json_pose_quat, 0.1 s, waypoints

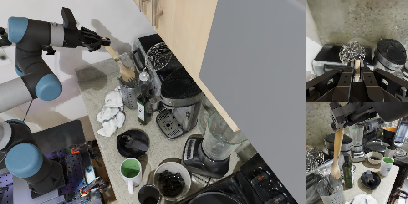R 424 207 470, 89 3 -46, 5 -100 1, 9. Camera 325 -474 997, 24 54 -81, 92 -40 0
{"arm": {"position": [0.424, 0.207, 0.470], "rotation": [0.006, -0.854, -0.023, -0.520], "gripper": 0.009}}

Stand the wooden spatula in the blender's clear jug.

{"arm": {"position": [0.401, 0.151, 0.527], "rotation": [-0.005, -0.805, 0.010, -0.593], "gripper": 0.000}}
